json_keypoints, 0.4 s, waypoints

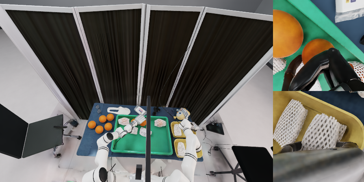R 499 -489 66, 17 32 -93, 48 -85 -20, 59, tips -14 87 129, -23 137 141, -26 81 85, -45 81 83, -54 83 61. L 542 -19 57, 5 -31 -95, 63 -73 27, 74, tips 15 80 132, 28 142 140, 27 81 83, 47 80 82, 56 81 61. Camera -63 30 1229, 67 3 -75, 7 -100 2
{"right": {"points": [477.6, -528.0, 177.8, 479.6, -455.9, 74.1, 517.4, -523.0, 58.1], "thumb": [-13.9, 87.5, 129.3], "index": [-23.3, 136.8, 140.5], "middle": [-25.8, 80.5, 84.9], "ring": [-44.6, 81.4, 83.4], "little": [-54.4, 83.4, 60.5]}, "left": {"points": [535.8, 19.0, 170.5, 571.3, -52.8, 69.6, 512.3, 15.4, 43.9], "thumb": [14.8, 80.3, 132.3], "index": [27.9, 142.1, 140.4], "middle": [27.5, 81.4, 82.5], "ring": [47.0, 80.2, 82.5], "little": [56.4, 81.4, 61.0]}}

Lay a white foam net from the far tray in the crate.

{"right": {"points": [476.5, -524.5, 200.2, 488.0, -471.5, 91.7, 504.9, -500.4, 84.8], "index": [-23.2, 137.5, 140.5]}, "left": {"points": [532.1, 31.0, 199.2, 571.9, -44.5, 99.5, 502.8, 31.1, 71.3], "thumb": [15.3, 77.3, 134.2], "index": [27.7, 144.0, 140.3]}}
